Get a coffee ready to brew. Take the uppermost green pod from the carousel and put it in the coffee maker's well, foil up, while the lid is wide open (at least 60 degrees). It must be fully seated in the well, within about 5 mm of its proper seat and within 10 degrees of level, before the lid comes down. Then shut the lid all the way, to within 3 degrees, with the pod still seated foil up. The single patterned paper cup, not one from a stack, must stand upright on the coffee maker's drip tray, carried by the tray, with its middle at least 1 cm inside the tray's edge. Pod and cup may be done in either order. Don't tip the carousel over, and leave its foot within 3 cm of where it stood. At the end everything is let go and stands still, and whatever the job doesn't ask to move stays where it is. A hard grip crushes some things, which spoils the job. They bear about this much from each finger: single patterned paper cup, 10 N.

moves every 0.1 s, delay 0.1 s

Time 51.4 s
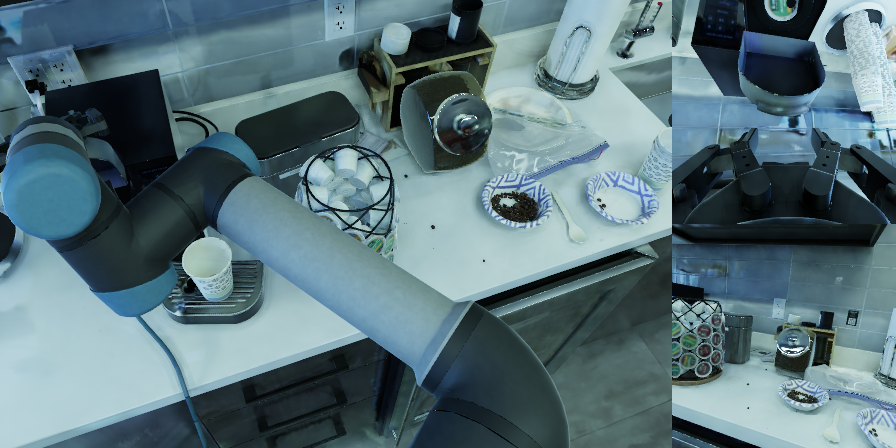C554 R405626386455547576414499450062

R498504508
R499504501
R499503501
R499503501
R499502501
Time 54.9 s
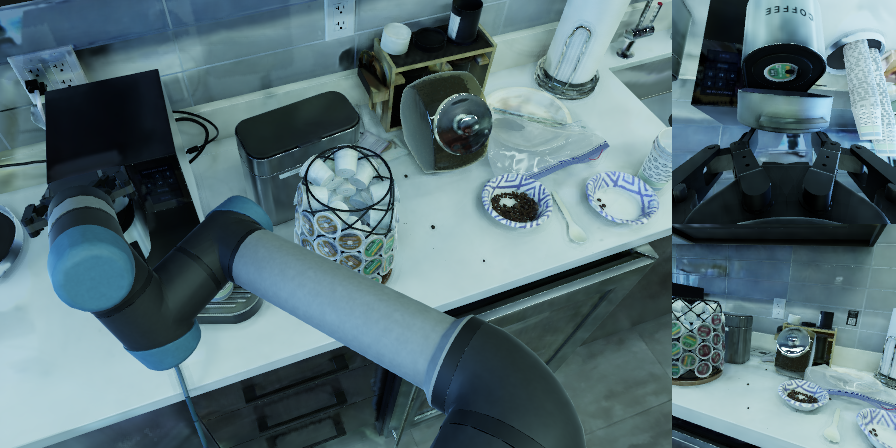C554 R409651374456548576414500450062

R502508493
R502509493
R502509493
R501507494
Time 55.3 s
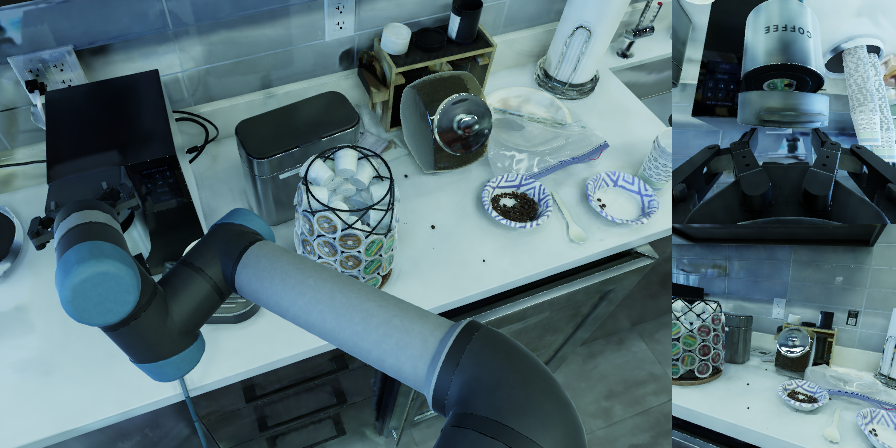C554 R409655373456547576414500450062

R501507495
R501508495
R501509496
R501509497
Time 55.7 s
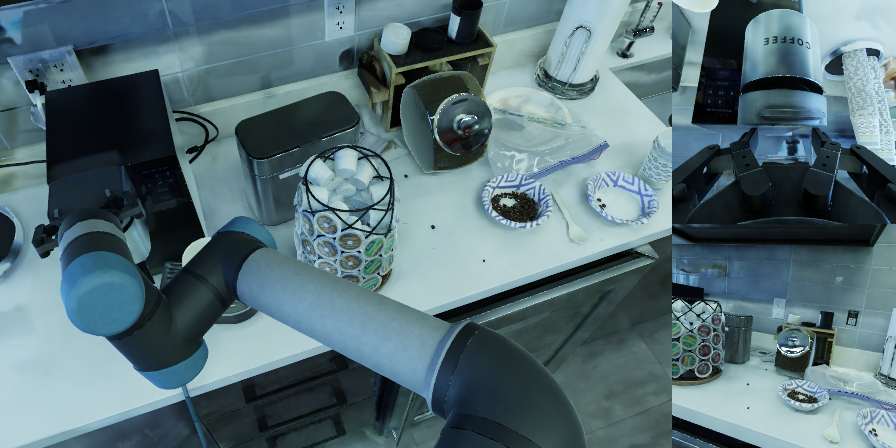C554 R410657372456547576414500450062

R500508497
R500507498
R499506498
R500506498
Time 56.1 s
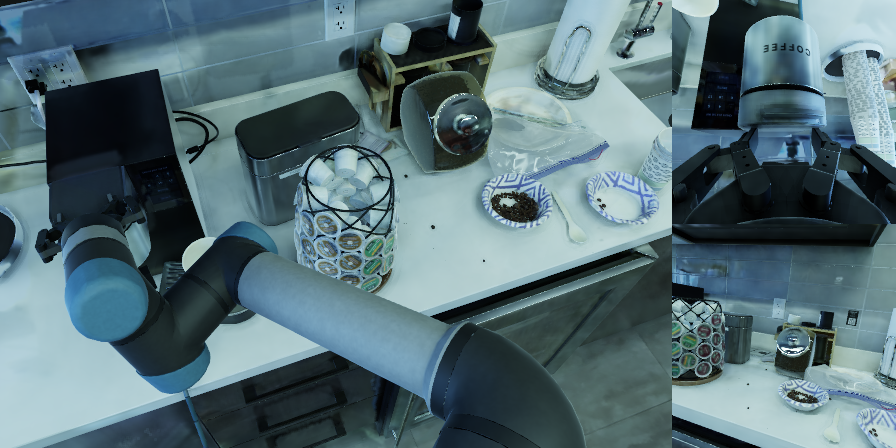C554 R410659372456547576414500450062

R500505498
R500504499
R500502499
R500502499
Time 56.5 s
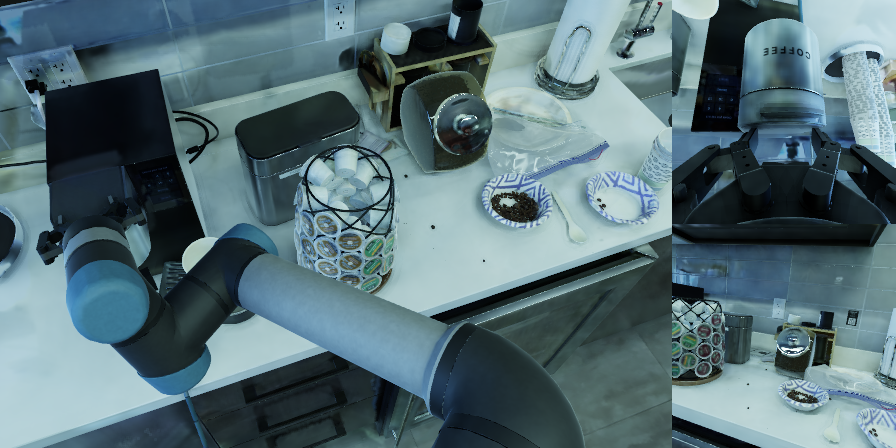C554 R410660372456547576414500450062

R500502499
R500498499
R500494499
R500488499
R500483499
R500485499
R500489499
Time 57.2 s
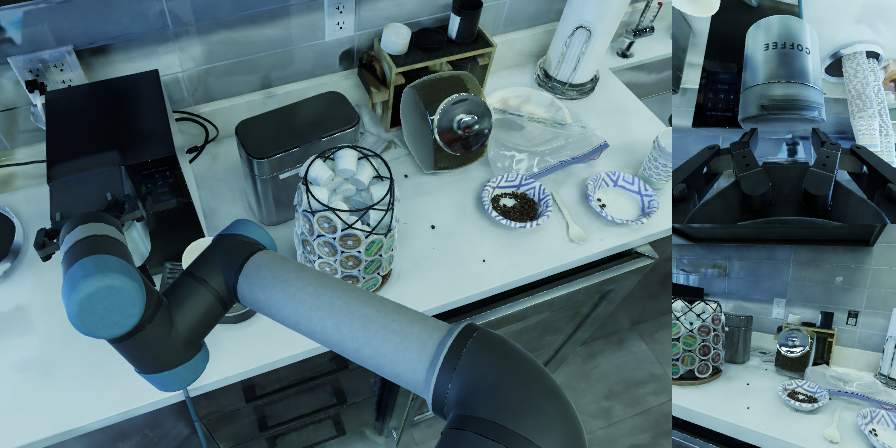C554 R410657372456548576413500450062

R500493499
R500493499
R500493499
R500493499
R500495499
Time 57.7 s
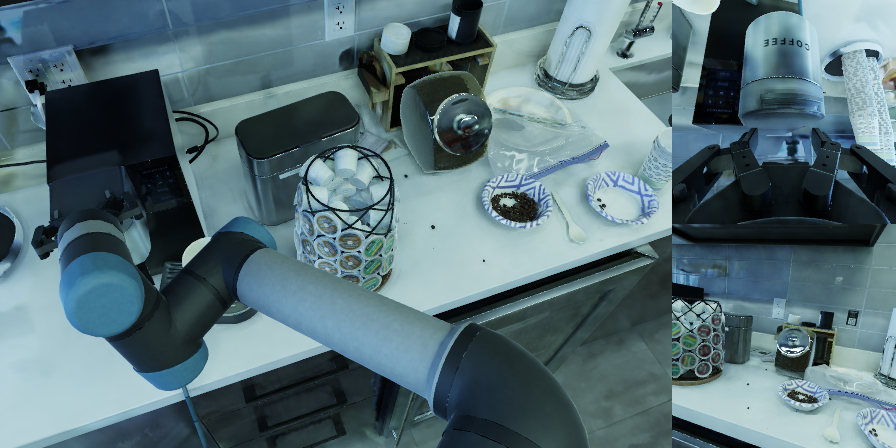C554 R410656372456548576414500450062

R500497499
R500498499
hold
hold
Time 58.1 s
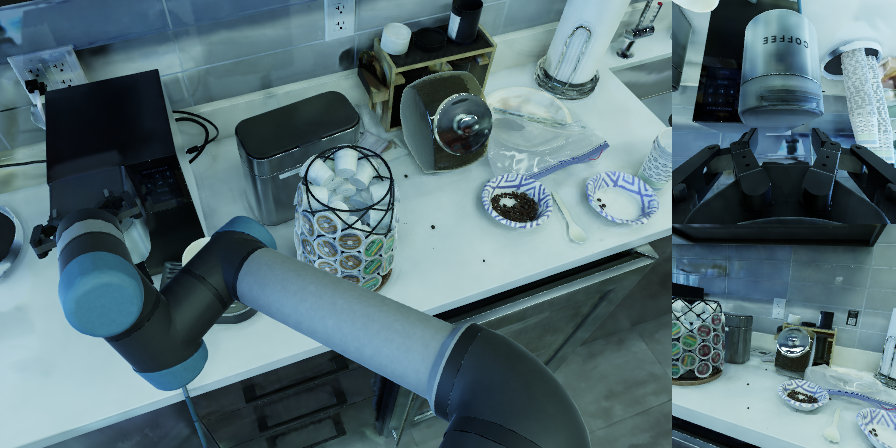C554 R410655371456547576414500450062

hold
R510489480
R532471443
R542466429
R530479453
R509495486
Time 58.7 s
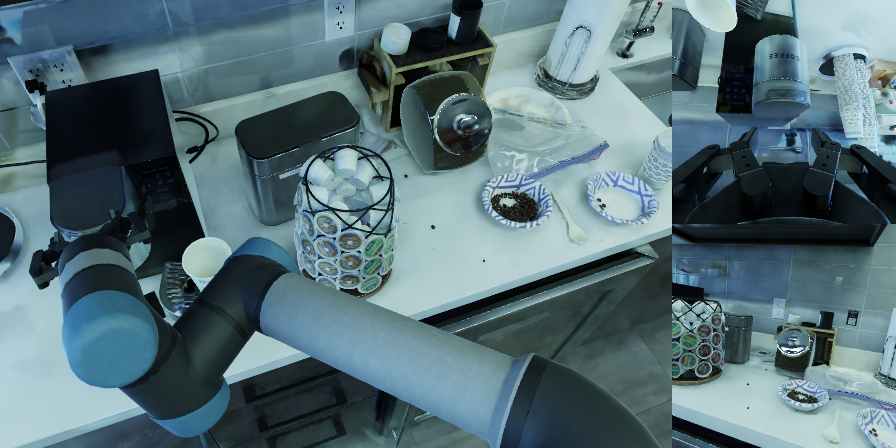C554 R421645352455547576414499450062

R500503500
R500504500
R500504501
R500504501
R500503500
R500503500
R500502501
hold
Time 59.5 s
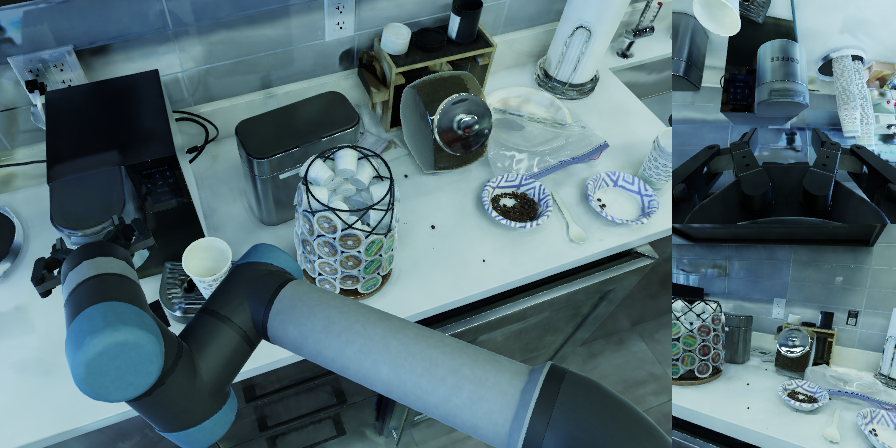C554 R421645352455547576414500450062

hold
hold
hold
hold
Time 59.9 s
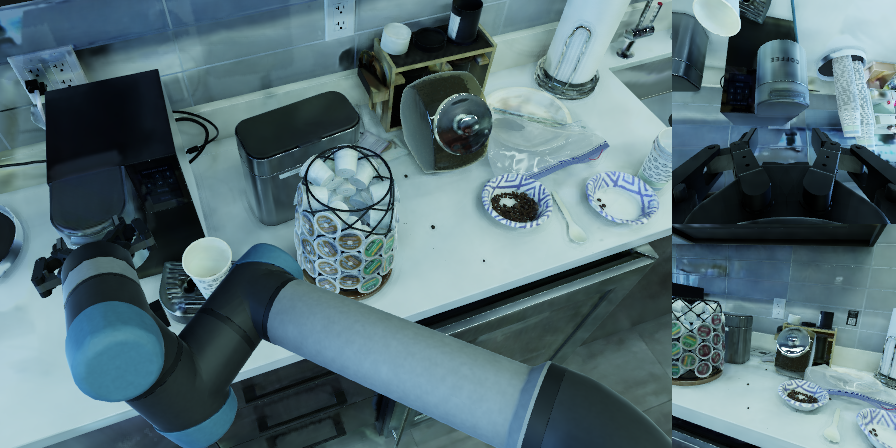C554 R421646352456547576414500450062

hold
hold
hold
hold
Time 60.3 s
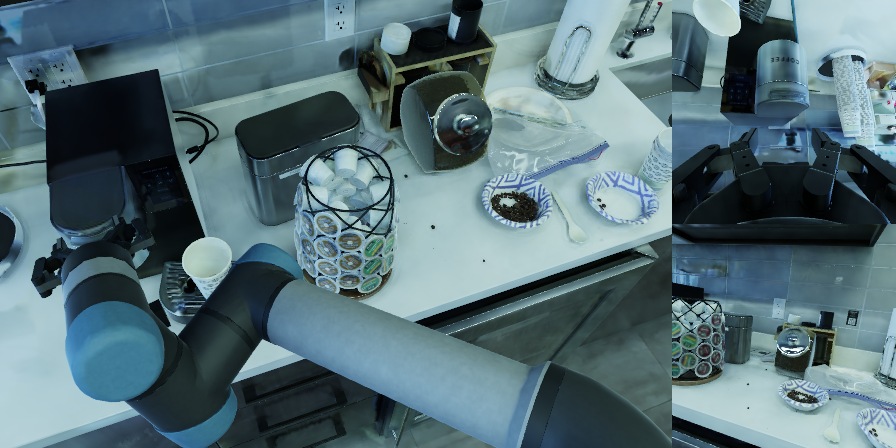C554 R421646352456547576414500450062

hold
hold
hold
hold
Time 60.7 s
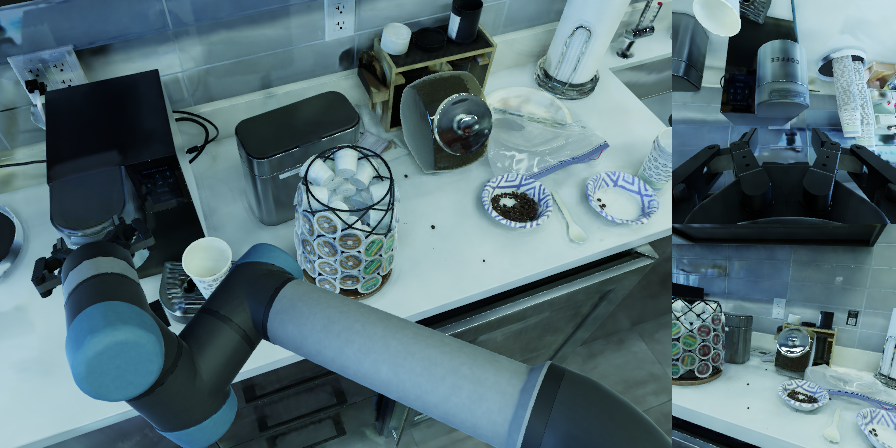C554 R421646352456547576414500450062

done
